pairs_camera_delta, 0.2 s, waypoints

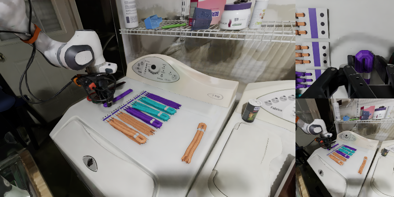R -211 24 751, 8 83 55, -76 -31 58, 41. Camera 446, -8 -82 -57

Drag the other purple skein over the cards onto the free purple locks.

position x=+0 y=+1 z=+3 rotation rx=+1.0 ry=+0.0 rz=+0.3 grip=-40
